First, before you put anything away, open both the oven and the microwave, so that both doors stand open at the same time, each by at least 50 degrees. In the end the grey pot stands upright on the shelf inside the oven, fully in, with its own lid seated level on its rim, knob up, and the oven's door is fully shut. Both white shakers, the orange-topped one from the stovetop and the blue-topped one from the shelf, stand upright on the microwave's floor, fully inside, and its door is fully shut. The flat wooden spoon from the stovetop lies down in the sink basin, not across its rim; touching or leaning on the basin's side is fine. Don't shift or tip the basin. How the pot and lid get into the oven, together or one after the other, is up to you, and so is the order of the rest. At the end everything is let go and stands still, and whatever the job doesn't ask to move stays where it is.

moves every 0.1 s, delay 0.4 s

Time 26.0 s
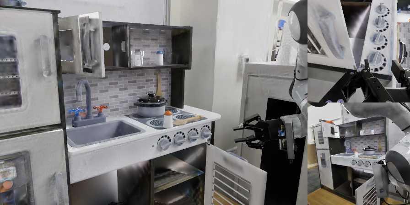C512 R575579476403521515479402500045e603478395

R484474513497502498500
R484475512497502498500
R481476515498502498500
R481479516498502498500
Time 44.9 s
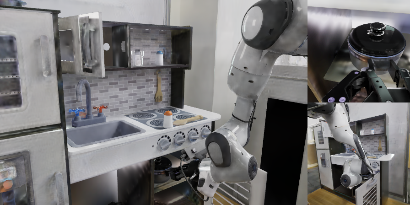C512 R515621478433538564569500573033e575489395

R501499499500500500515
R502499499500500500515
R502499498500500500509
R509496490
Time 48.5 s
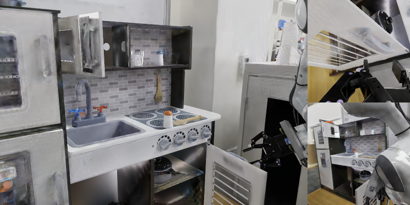C512 R587603469414547520474425561048e607475394

R486500492
R484501489501504500500
R481501487500506499500
R476501485500508499500
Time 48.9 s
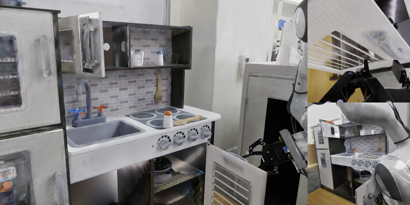C512 R583607466413545518472423558048e607479395

R472500486500508499500
R469501489501509500500
R468502490501510499500
R467501493500510499500
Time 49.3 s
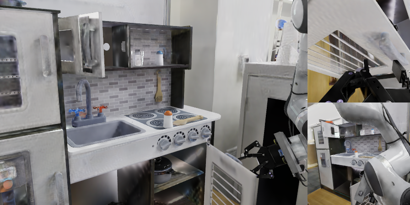C512 R577608461414545524476423559048e604475394

R467500496500509499500
R467500501500509500500
R468501502500510500500
R468501505500510499500
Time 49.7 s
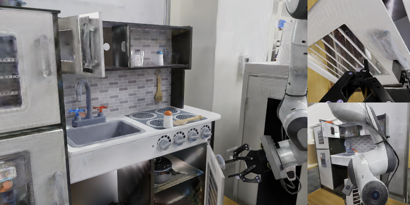C512 R564608457418545534484423562048e599469392

R468500508500509499500
R481500506500505499500
R485500507500505499500
R488500509500506500500
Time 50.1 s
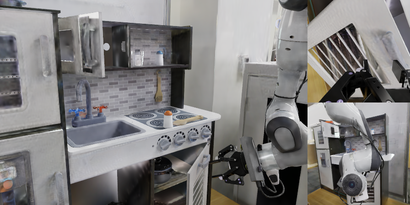C512 R551608456422545543491423563048e594466391

R481500508500505500500
R486501504500503499500
R492501506501503499500
R494501506500503500500
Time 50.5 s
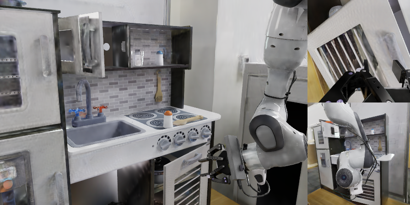C512 R542607459426546550496423564048e589465390

R493501506500503500500
R493502505
R494502504500502499500
R496502503
